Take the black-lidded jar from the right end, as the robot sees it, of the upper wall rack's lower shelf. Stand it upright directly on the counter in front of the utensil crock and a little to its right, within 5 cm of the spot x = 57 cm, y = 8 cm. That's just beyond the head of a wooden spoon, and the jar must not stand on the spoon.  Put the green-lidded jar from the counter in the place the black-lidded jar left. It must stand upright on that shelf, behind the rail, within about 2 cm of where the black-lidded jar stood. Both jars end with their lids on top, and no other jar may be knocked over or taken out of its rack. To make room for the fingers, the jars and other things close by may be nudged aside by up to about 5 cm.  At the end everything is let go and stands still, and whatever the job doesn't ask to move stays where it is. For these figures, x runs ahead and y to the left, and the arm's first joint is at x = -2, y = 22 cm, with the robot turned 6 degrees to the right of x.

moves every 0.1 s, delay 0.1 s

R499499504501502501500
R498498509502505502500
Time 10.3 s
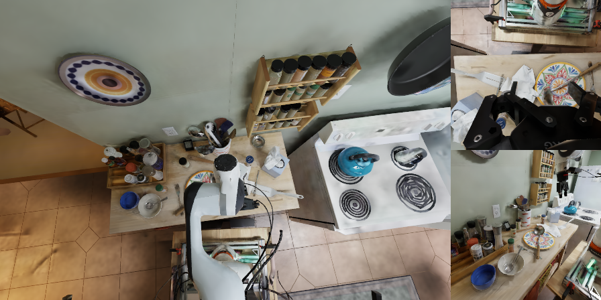C573 R506716258507596473401504489089e497644157

R495495522505512506500
R492492535508519509500
R490487551511528513500
R489484562512534516500
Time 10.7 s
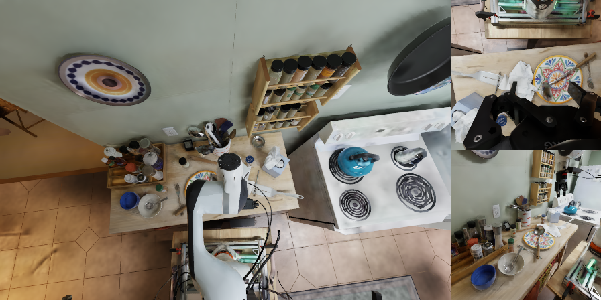C573 R504715263500598478400500500089e497644158

R490481569513538518500
R493480572513539519500
R498477572512540519500
R503475570511541519500
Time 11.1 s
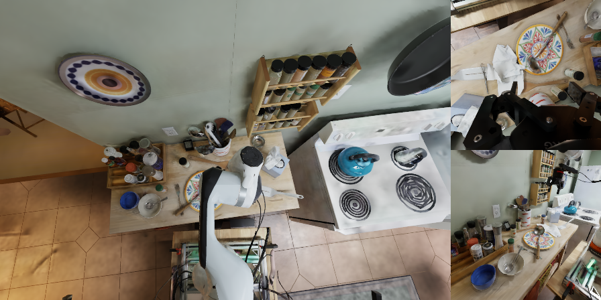C573 R501709284475597499410477538089e498643165

R510472569510541520500
R515470567509541521500
R522468565508540522500
R527466564507540522500
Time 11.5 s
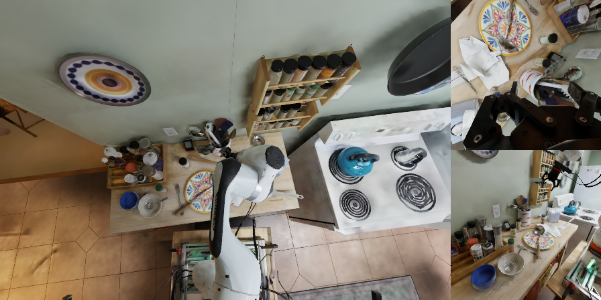C573 R504702303460588523439455566089e499642171

R533466561506540523500
R537466559506539523500
R543466555506539524460
R547466552505539525460
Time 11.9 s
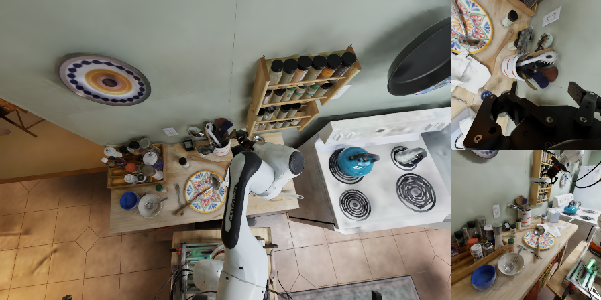C573 R513693317455577544475442577088e500642176

R553466548505538526460
R557467545505537526464
R562468541505537527474
R566469537505537528484
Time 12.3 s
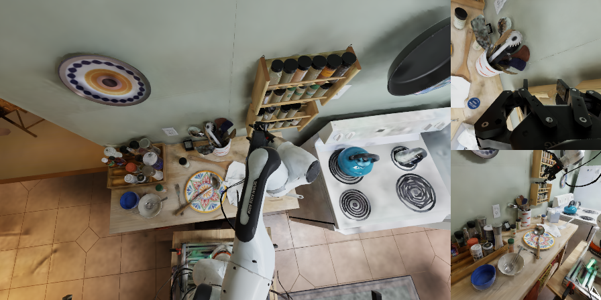C573 R528684330458563566521436574051e501642180

R569470532506536529494
R571471528506536529500
R574474523507535530500
R576476519507534531500
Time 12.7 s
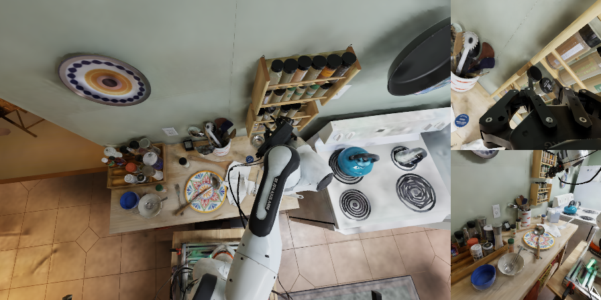C573 R548676339471548583563444554040e503642185

R579479513508534531500
R581481509508533531500
R582482505509533531500
R582483503509532531500
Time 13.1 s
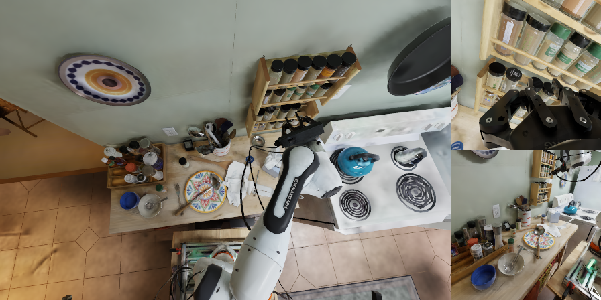C573 R571670341489534593590464524040e505643190

R574484503509529528500
R566486503508526526500
R550489504507519519500
R537491505505514514500
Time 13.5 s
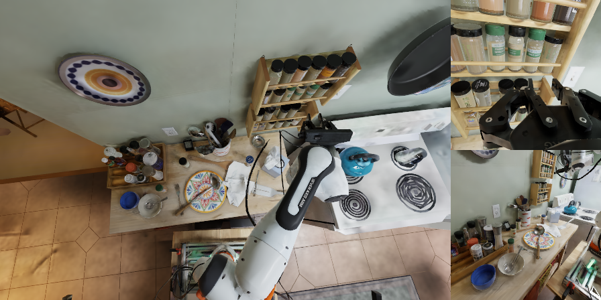C573 R594666340510526596599492492040e508644195

R523493505504509509500
R514494505503506506500
R508494504502503504500
R506495503502502503500
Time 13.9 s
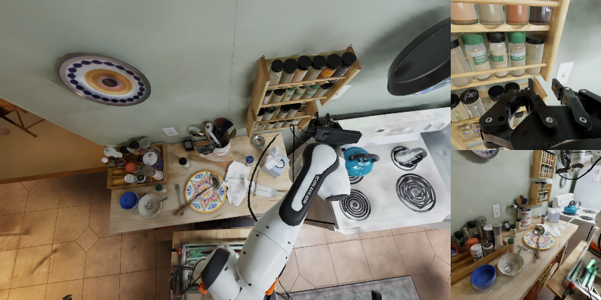C573 R598666341514525596599498486040e509645198

R506495502501502502500
R506496502501502502500
R505497502
R504498502
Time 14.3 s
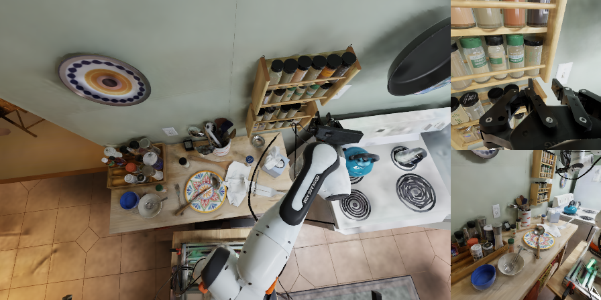C573 R599665341515524596599499485040e509645198

R502499501
hold
hold
hold
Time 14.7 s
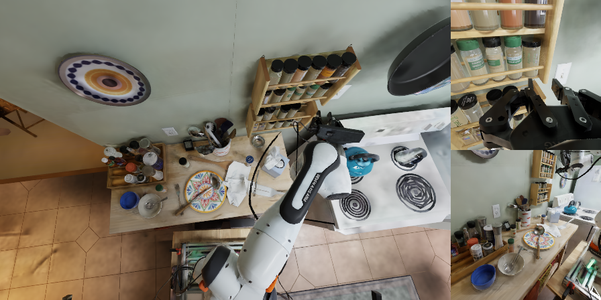C573 R599665342515524596599500484040e509645199

hold
R500499505499500500500
R500498511498500501500
R501496528494500501500
R502496543490499501500
R500496552490499501500
R499498556491499501500
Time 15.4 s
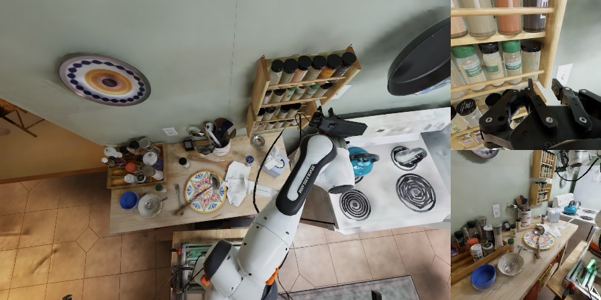C573 R600663347516529594599501483040e511647204

R500502550494499500500
R501503542496498500500
R500503531497500500507
R499501522498503500507
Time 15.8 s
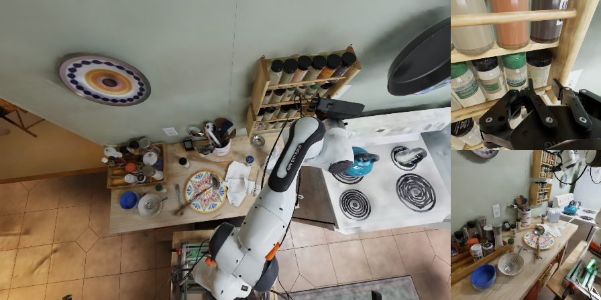C573 R600663361516533593598502483040e513652215

R498499514498505499505
R500499509498507498500
R499500507498508498506
R499501507498508499506
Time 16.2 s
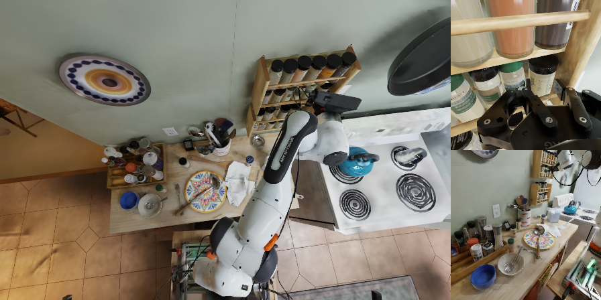C573 R599662366520534592598502478047e513655219

R498502508498508499507
R501502508498508498500
R500502509498506498500
R499503511498504498500
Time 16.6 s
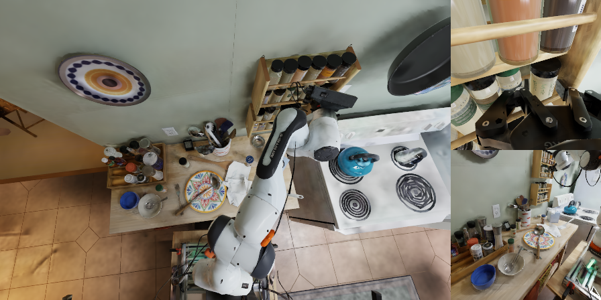C573 R599662367527534590596502471053e512656221

R499503511499502499500
R499503511499502499500
R499503509
R500503507
